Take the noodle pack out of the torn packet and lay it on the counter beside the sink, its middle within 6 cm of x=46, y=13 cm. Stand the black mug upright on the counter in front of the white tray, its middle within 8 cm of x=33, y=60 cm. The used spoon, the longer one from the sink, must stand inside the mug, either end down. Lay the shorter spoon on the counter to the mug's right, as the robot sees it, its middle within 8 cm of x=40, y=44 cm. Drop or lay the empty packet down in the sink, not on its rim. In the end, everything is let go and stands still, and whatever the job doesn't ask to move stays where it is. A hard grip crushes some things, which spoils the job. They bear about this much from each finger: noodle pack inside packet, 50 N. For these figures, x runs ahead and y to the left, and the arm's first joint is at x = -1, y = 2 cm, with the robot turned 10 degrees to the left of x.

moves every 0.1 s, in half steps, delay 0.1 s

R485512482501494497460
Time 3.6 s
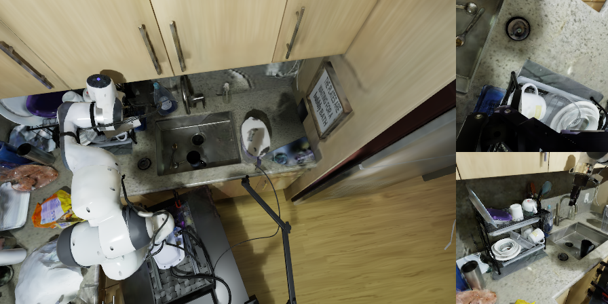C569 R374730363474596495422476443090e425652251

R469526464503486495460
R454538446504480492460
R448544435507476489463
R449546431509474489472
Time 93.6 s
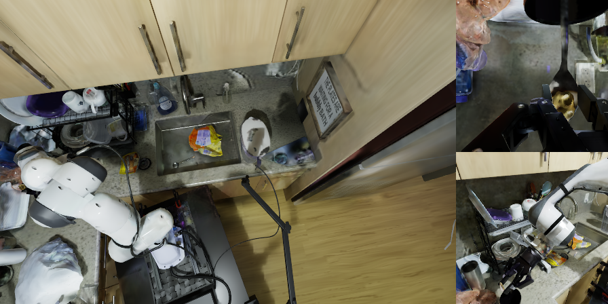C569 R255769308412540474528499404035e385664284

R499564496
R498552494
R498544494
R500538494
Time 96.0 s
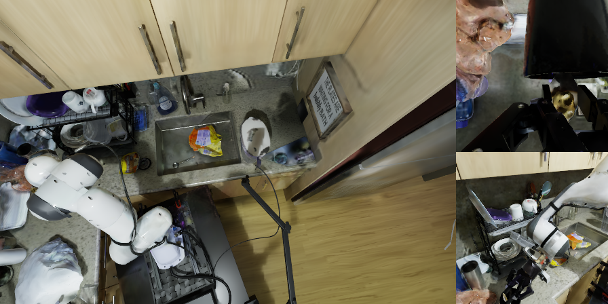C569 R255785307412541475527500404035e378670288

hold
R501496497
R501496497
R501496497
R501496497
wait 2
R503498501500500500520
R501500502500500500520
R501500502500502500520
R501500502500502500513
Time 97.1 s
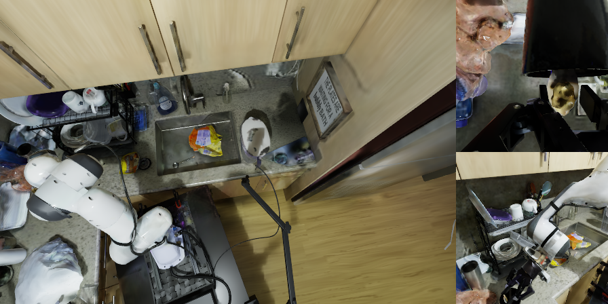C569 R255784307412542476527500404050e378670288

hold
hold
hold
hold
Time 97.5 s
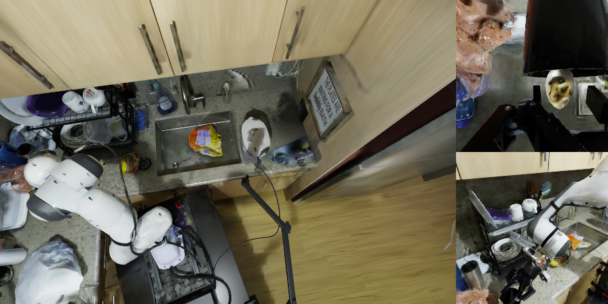C569 R255784307412542476526500404054e378670288

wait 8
R510476503
R521452506
R553426514501498497500
R584408518500498494500
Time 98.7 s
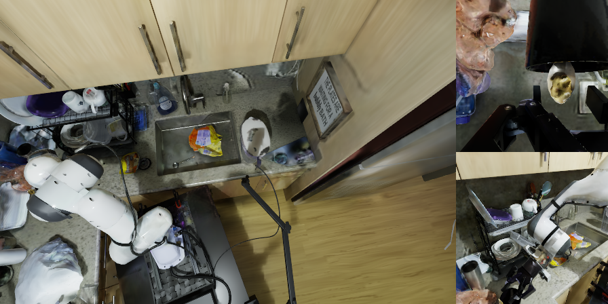C569 R256782309412541477526501403054e380668286

R603434518501496489500
R610464513500496487500
R608494508499494485500
R585506501498494488500
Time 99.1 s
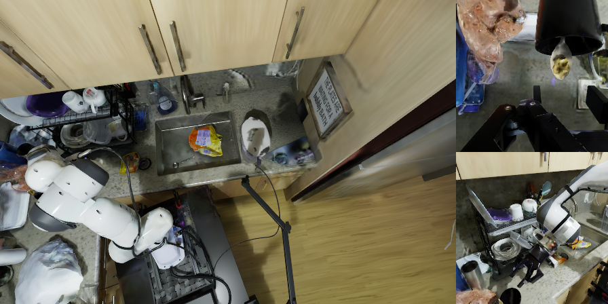C569 R271774314415548479526504403054e390661279

R579514503498494488500
R578516505497494486500
R585518509497494486500
R570512508496494489500
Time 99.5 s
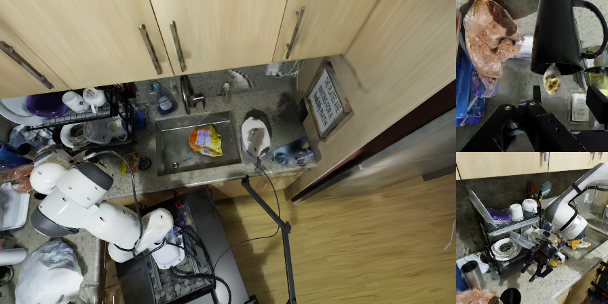C569 R281777316418554479527504404054e394658277

R572510507497494491500
R575512509498494488500
R584516510499494485500
R568510507499496490500
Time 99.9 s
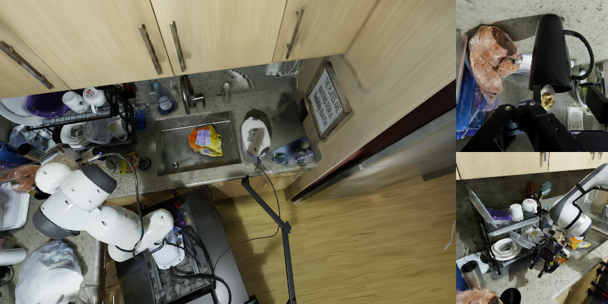C569 R293782319422559479529504404054e397657275

R570508508499496490500
R575510509498496488500
R582514512499494485500
R567510511499496490500
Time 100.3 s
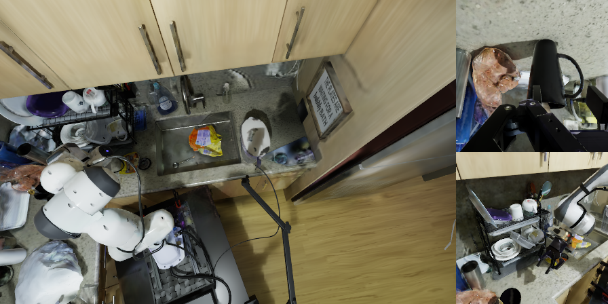C569 R306786322427566480531505405054e400656274

R570510512499496490500
R572512514498496488500
R582514517499496485500
R566508514498496488500
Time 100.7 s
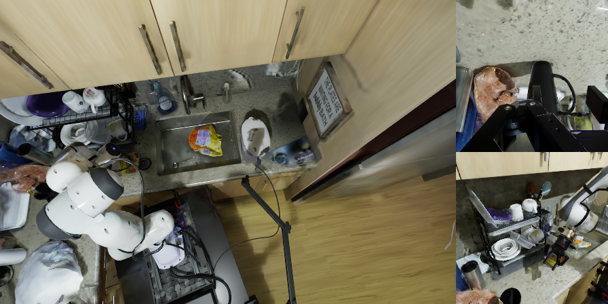C569 R317790325432571480532505405054e402655273

R566508516498498488482
R572510518500496487482
R581514521499496485485
R566510520500498487495
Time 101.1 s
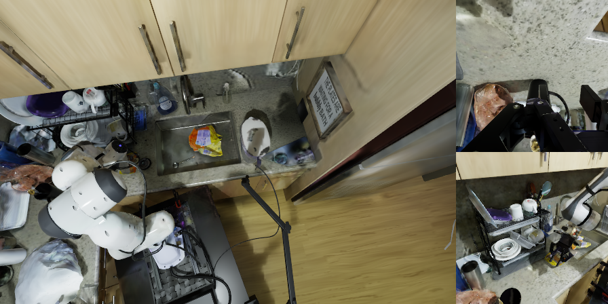C569 R327792328436575481534505406038e404655273

R568510521500498487500
R572512524502498487500
R580516530501498485500
R566512526502500487500
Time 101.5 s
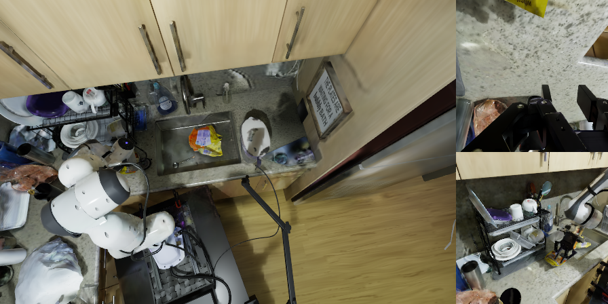C569 R338795332441579481535504407035e406655274

R568512528502500487500
R572514531501498485500
R582516536502498482500
R568514532502498487500
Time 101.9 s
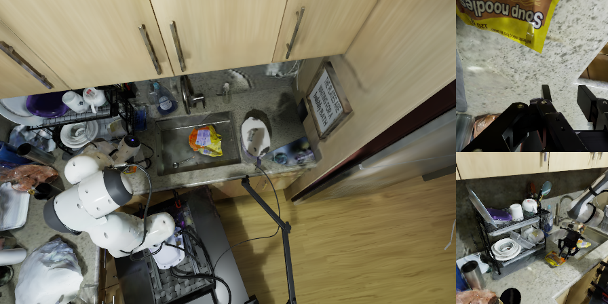C569 R350798337447583483537504407035e407655275

R568516534502500487500
R571518535501498485500
R579524541502498482500
R565522535501498485500
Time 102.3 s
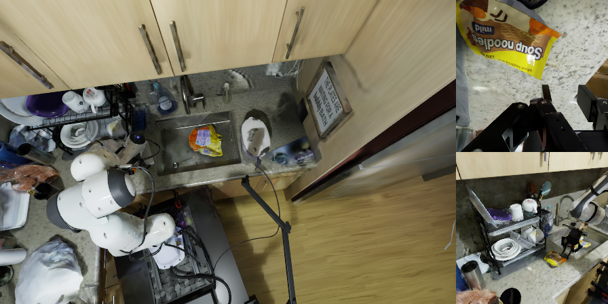C569 R361800342453587485538505408035e409655276

R568524538501498485500
R572526543501498483500
R580526549502498482500
R564522546499500485500
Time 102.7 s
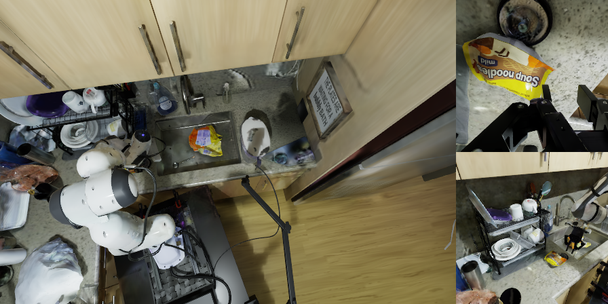C569 R372803346459590487539505408035e410656278

R565524548499500485500
R570528550501500485500
R580532555502498482500
R567528547501500485500
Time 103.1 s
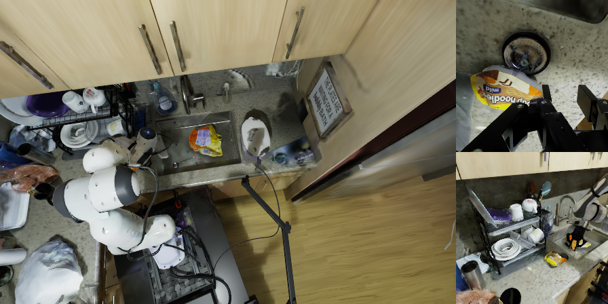C569 R381805350464593489540505409035e411656281

R567536547501498485500
R568542551501498483500
R576550555502496480500
R563544548501498485500
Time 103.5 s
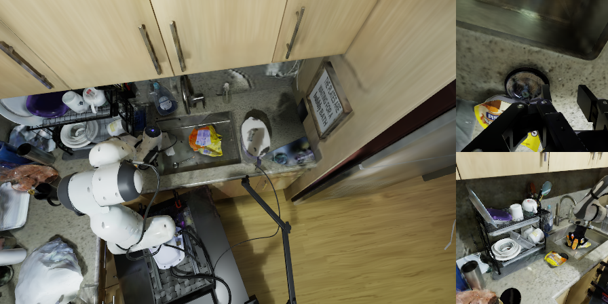C569 R393809356472596491541504409035e411658286

R561554549501498485500
R563562548502496482500
R569570553504494480500
R557562544503494484500
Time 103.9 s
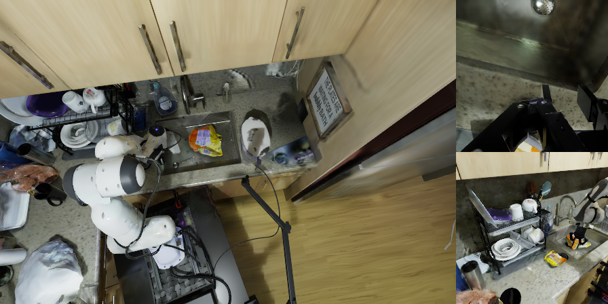C569 R400815360478597494541503409035e411661292

R553570543501494485500
R551578546503494484500
R555586549502494482500
R546576542501494485500
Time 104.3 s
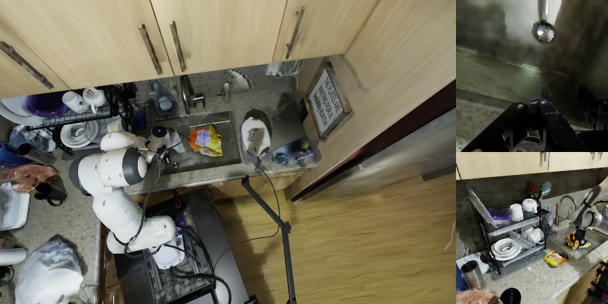C569 R408825365486599497542503409035e409667301

R541580541501494485500
R539578540501494485500
R536576538502496487500
R528564533502496489500
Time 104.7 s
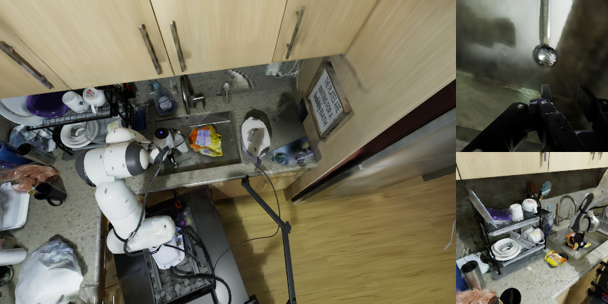C569 R413833368491600498543502410035e408673308

R525556532501496491500
R520550529501496491500
R518544528502496493500
R517540524500496494500
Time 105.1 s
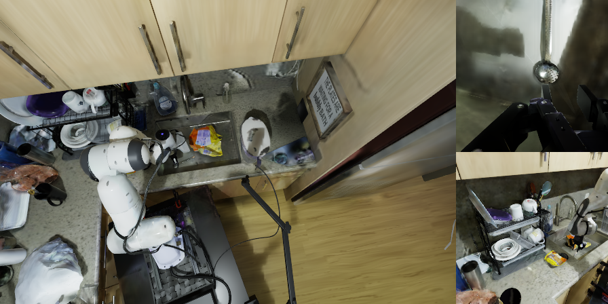C569 R416839370496600499544501410035e406678314

R514536523500496494500
R511530520
R511530520501496496500
R513530519501496496500
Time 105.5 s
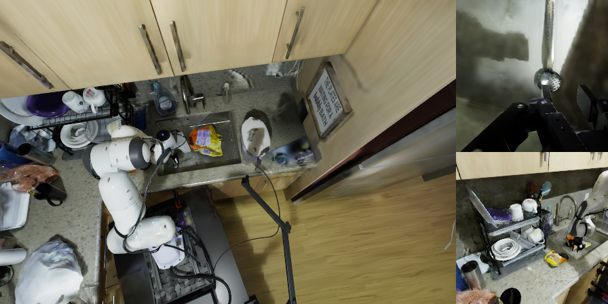C569 R417843372498600500544501410035e406681316

R513532519501496496500
R510528518
R508524516
R507518515
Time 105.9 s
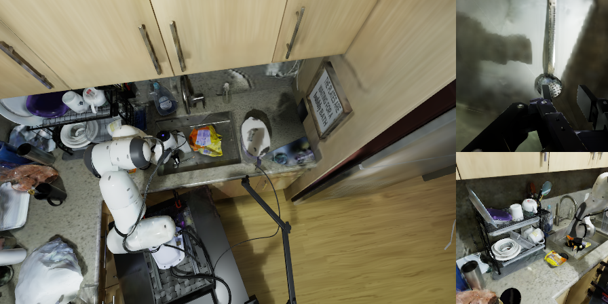C569 R418845372499600500545500411035e405683318

R504516513
R506512511
R504510507
R505506503
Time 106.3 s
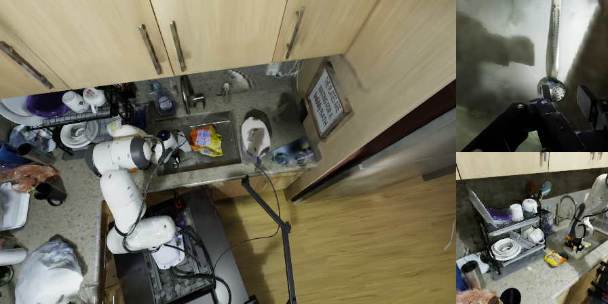C569 R418846374499600500546500411035e405685319

hold
hold
R499496498
R499496498
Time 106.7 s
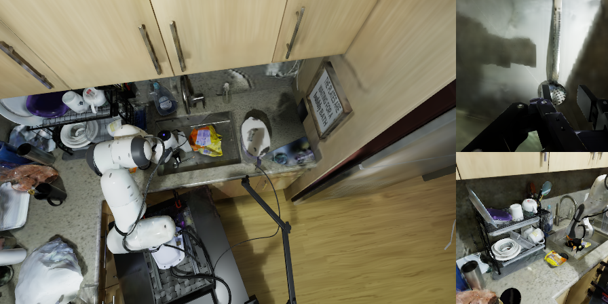C569 R419847374500600500546500411035e405686320

R499496498
R499496498
R497496499
R497496499
R497496497
R497496497
R497496497
R497496497
R497496497
R497496497
R497496497
R499498496
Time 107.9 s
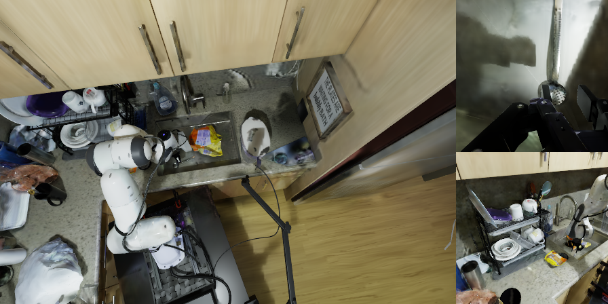C569 R419847374500600500546500411035e405685320

hold
hold
hold
hold
hold
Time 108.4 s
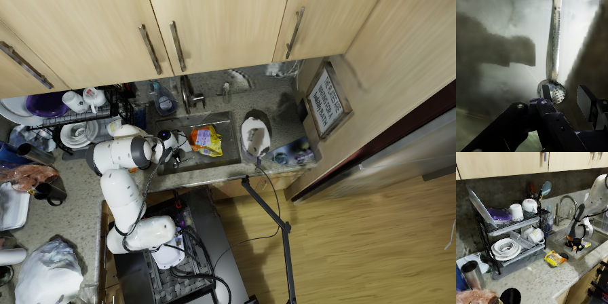C569 R419847374500600500546500411035e405685320

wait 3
R506522504
R513542506
R520566508
R523580513
R521576518
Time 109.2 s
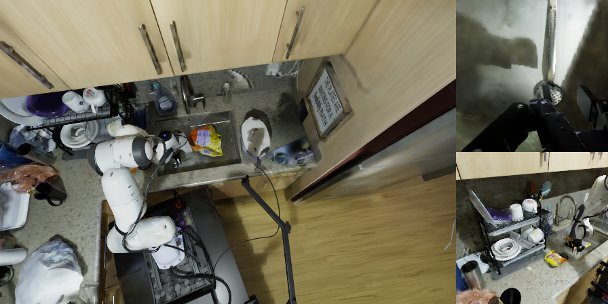C569 R420849373499600499545499411035e406687321

R516572522
R511566521504496499500
R507556521504496499500e524552532
R505552520504496501500e524548528
